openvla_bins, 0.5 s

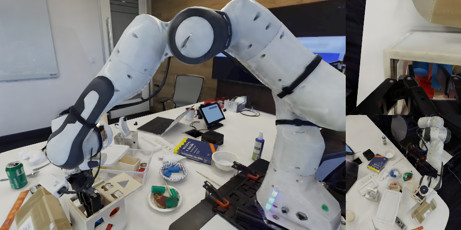R -268 335 629, 18 97 16, -75 3 66, 38. Camera 635, 3 -94 -33

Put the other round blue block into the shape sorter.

155 71 143 133 136 137 111
